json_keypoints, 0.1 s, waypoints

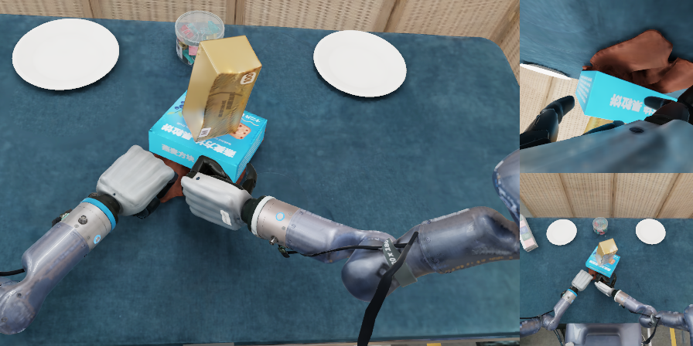R 434 -16 69, 87 -17 -46, 6 97 -24, 83, tips 1 82 134, -7 150 145, -15 78 92, -30 79 75, -45 80 65. L 411 90 7, 15 -30 -94, 81 -50 30, 1, tips -6 98 106, 12 106 138, 15 82 86, 30 78 74, 46 79 67. Camera -10 7 733, 55 -11 -83, -3 -99 10
{"right": {"points": [329.3, 3.8, 124.0, 430.7, -66.4, 80.9, 437.0, 33.7, 56.3], "thumb": [1.0, 81.9, 133.7], "index": [-7.4, 150.1, 144.5], "middle": [-14.6, 77.8, 92.2], "ring": [-29.8, 79.1, 75.3], "little": [-44.7, 80.3, 65.0]}, "left": {"points": [392.6, 126.4, 120.1, 419.5, 84.7, 10.4, 402.5, 95.2, 4.2], "thumb": [-6.2, 98.5, 105.7], "index": [11.8, 106.1, 138.1], "middle": [14.8, 82.0, 85.9], "ring": [29.9, 78.1, 73.8], "little": [46.4, 79.4, 67.4]}}

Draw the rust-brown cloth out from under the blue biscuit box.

{"right": {"points": [329.4, 3.8, 124.0, 430.9, -65.2, 80.7, 437.0, 32.6, 56.8], "thumb": [1.0, 81.7, 133.8], "index": [-7.4, 150.3, 144.5]}, "left": {"points": [386.7, 129.8, 126.1, 423.5, 82.7, 19.8, 388.2, 103.7, 7.0], "thumb": [-5.5, 97.8, 109.3], "index": [12.1, 111.5, 140.8]}}
